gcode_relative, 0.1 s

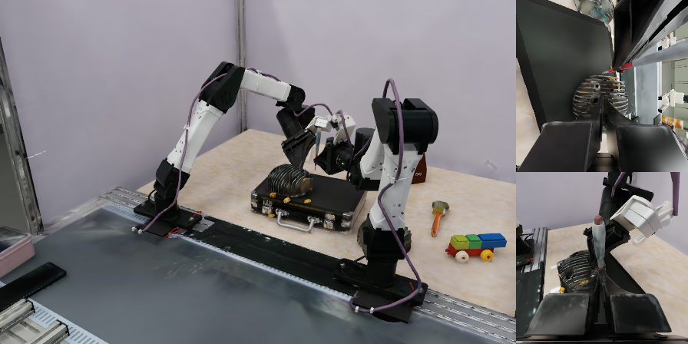R 264 -40 169, 43 90 0, 90 -43 2, 4. L 270 17 123, -48 -70 -53, -79 8 61, 0. Camera -836 -459 670, 79 44 -42, 49 -87 0

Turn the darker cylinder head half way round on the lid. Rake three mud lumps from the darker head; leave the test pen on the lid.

T1 G91 G1 X0.0 Y0.0 Z0.0 A0.0 B0.0 C0.0 S0.0
